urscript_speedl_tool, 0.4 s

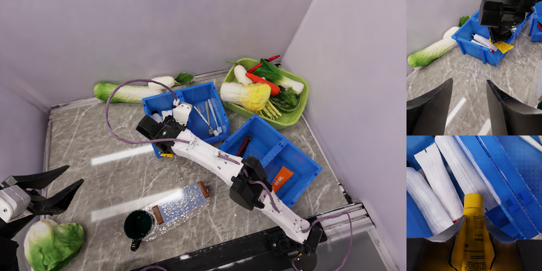R -104 689 314, 13 72 68, 95 11 -30, 25. L -337 478 99, 58 10 81, 78 21 -59, 50. Camera 758, 0 91 40, 100 0 0

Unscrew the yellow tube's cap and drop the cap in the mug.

speedl(in_tool([0.024, 0.008, -0.031, 0.17, 0.01, -0.16]), a=5) # right
rq_move(255) # right
speedl(in_tool([0.000, 0.058, 0.048, -0.19, 0.13, 0.30]), a=5) # left
rq_move(107) # left
